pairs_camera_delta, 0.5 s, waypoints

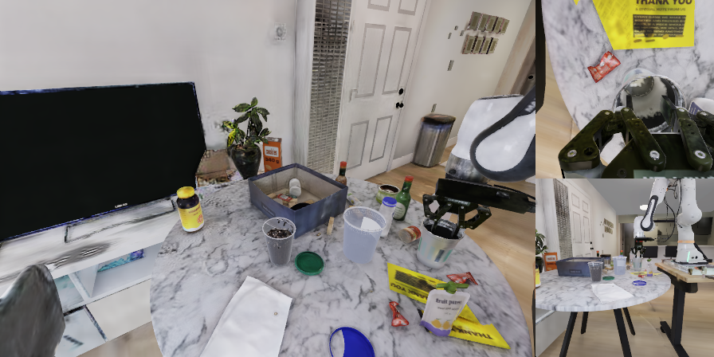R 481 142 600, 3 89 45, -83 -22 51, 42. Camera 529, -3 -89 -45

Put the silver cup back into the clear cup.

position x=+0 y=+12 z=+12 rotation rx=+0.4 ry=-0.1 rz=+0.2 grip=+12
